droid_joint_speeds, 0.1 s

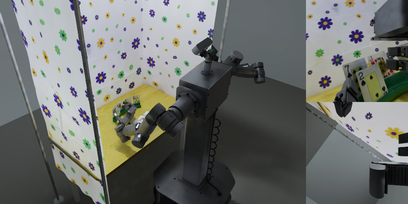R joints -157 40 -64 128 27 75 151, 339 -504 421, 94 -1 -33, -33 -1 -94, 124, tips -60 -29 152, -103 -169 146, -78 -189 142, -6 -90 64. L joints -118 -98 -107 29 -73 -67 50, 618 93 89, 97 23 0, 23 -95 21, 85, tips -59 66 140, -76 160 130, -55 188 129, -11 105 33. Camera -549 1265 1280, 49 -67 -56, -81 -59 0

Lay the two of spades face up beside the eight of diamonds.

[0.00, 0.00, 0.00, 0.00, 0.00, 0.00, 0.00, 0.00, 0.000, 0.000, 0.000, 0.000, 0.000, 0.000, 0.000, 0.000, 0.000, 0.000, 0.000, 0.000, -0.28, 0.05, -0.17, -0.56, 0.01, 0.06, 0.29, 0.34, 0.000, 0.000, 0.000, 0.000, 0.000, 0.000, 0.000, 0.000, 0.000, 0.000, 0.000, 0.000]
